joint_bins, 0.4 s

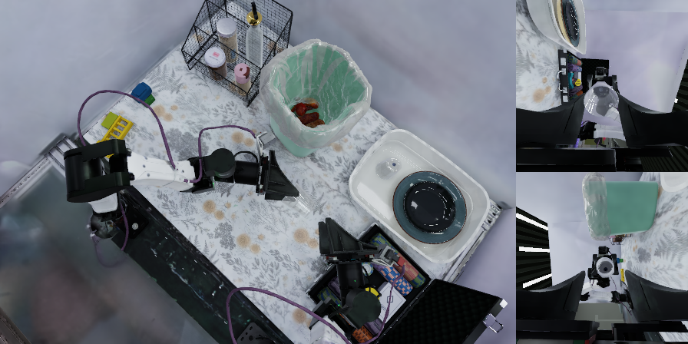R joints -5 87 25 63 -50 92, 343 -183 203, 71 70 -1, -2 1 -100, 82. L joints -38 106 49 56 18 -91, 347 -66 202, 57 -82 -2, 2 -1 100, 59. Camera 188 -95 963, 18 16 -97, 66 -75 0

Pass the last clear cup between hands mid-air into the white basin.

132 127 131 124 133 128 231 128 128 129 129 127 127 132
